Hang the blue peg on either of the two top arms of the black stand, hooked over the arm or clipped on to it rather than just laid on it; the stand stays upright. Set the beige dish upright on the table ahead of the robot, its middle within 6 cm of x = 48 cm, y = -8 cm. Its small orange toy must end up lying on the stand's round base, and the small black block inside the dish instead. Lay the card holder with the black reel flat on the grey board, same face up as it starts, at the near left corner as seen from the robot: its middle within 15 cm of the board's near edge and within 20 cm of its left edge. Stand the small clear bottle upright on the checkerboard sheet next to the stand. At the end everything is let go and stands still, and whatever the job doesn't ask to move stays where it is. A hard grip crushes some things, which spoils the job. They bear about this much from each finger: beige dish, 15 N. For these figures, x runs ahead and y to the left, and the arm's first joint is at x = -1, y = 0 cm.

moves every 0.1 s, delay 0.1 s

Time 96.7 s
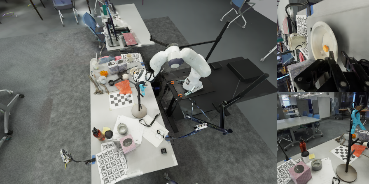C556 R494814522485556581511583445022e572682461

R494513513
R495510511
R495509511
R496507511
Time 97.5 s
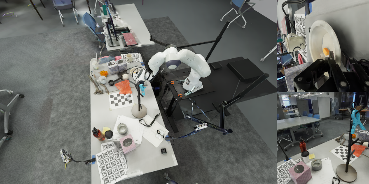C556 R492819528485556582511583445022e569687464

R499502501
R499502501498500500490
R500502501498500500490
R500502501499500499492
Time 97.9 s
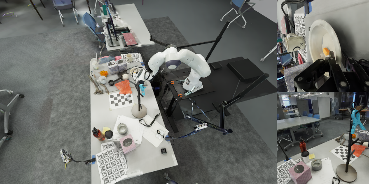C556 R492819529485556581510583445016e569687464

hold
hold
hold
hold
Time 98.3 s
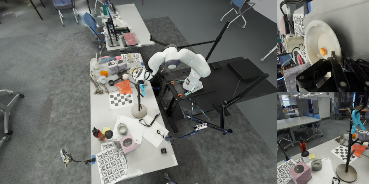C556 R492819529485557581510582444012e569687465

hold
hold
hold
R501496500
R501492500
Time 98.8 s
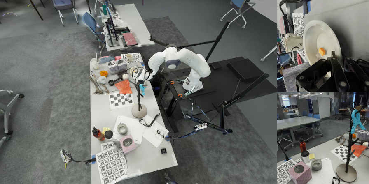C556 R491820529485557580511582444012e569687465

R501486501
R501480501
R502470501
R503462501
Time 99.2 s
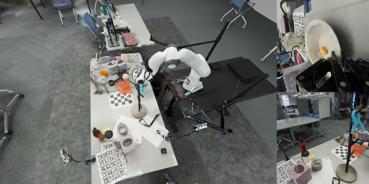C556 R490818529484557580512582444012e570686465

R506466501
R511475500
R514484500
R515490500
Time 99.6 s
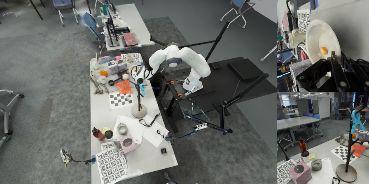C556 R488812529483557581511582444012e571683465

R514492500
R513491500
R510491499
R507492499
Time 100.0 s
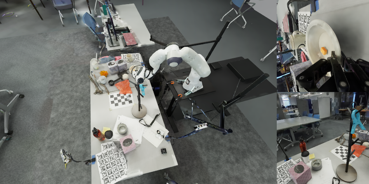C556 R490811529484557581512582444012e572681465

R504495498
R502498498
hold
hold
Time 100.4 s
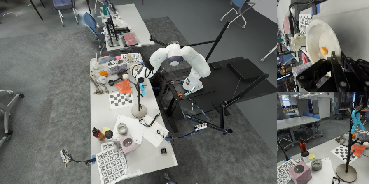C556 R492809529485557580511582444012e573679465

R498502500
R498501502
R498501502
R498501502
R498502502
R498502502
R498502501
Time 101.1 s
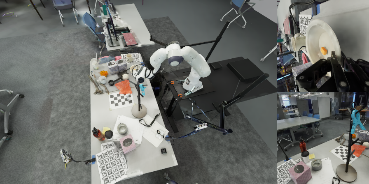C556 R492809529485557581511582444012e573679465

R498502500
R497502500
R497502500
R497502500
R497501500
R497501500
R498501500
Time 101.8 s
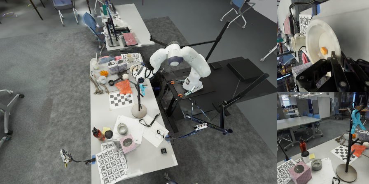C556 R492809529485557581511582444012e573679465

hold
hold
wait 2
R506500486499497501500
R513500473499495501500
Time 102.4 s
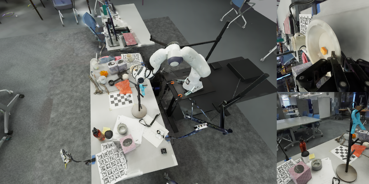C556 R492809529485557581511582444012e573679464

R517500468500494500500
R523498461500493501500
R526494458500492501500
R526490464500493502500
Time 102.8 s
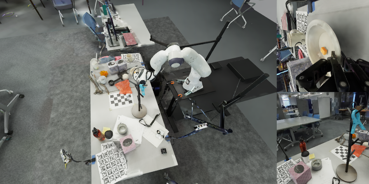C556 R494812520481557580516582445012e573679460

R528488463500493502500
R529488462500492502500
R528488466500493502500
R529488463500493502500
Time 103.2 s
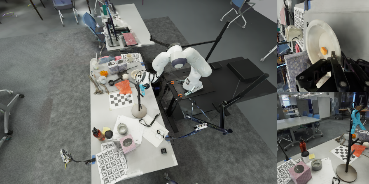C556 R499813508475557578520582446012e576675455

R530488461500493502500
R527488465501493502500
R528488463501493503500
R528488461501492503500
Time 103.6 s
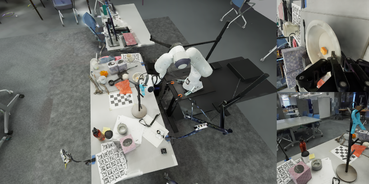C556 R504813497470558576524582448012e579672450

R526488465501493503500
R527487464500492503500
R527486462500492503500
R525486467500492503500
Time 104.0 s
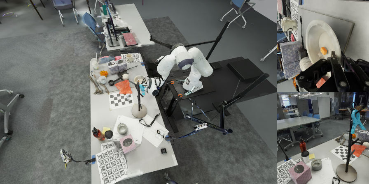C556 R510813486465557574528582450012e583670445

R526486464500492503500
R527486462500491503500
R525487466500492503500
R526487464500492503500
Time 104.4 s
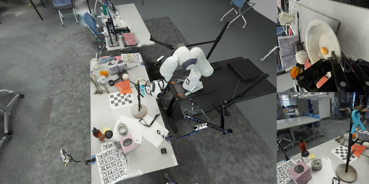C556 R516813474459558571532581452012e586667441

R526487463500491503500
R523486467499492503500
R524487465499491504500
R524487465499490504500
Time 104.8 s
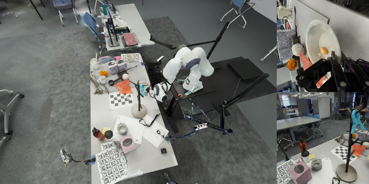C556 R522814463455558567536581454012e590665437

R522488468499491504500
R520494473500492504500
R516498479500494504500
R513501484499495504500
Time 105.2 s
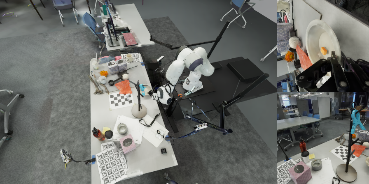C556 R528814453449559563539581456012e593664434

R509501489499496503500
R506504495500498503500
R504506499500498503500
R502507499500499504500
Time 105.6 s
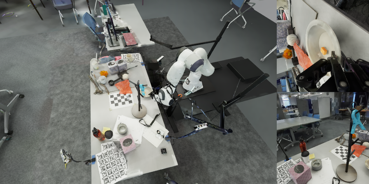C556 R530816450448559562540581457012e593665432

R500508498500498504500
R498508497499498504500e493508501
R497508496499498504500e492508501
R497507497499499504500
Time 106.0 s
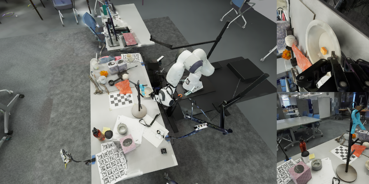C556 R531819450448558562540581458012e592667431

R497504498499499503500
R497502498499499503500
R497500499499499503500
R497499499499499503500
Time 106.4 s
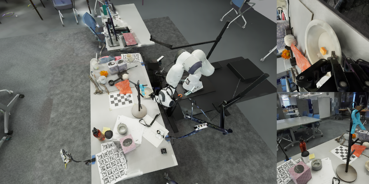C556 R531821450447558562540582458012e591669430

R498499499498499503500
R498499499498499503500
hold
hold
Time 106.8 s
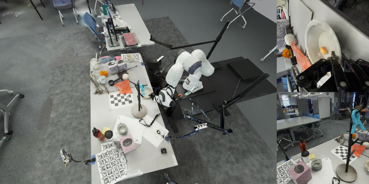C556 R530821449446557561539582458012e590669431

hold
R502499500
R502499500
R502499500
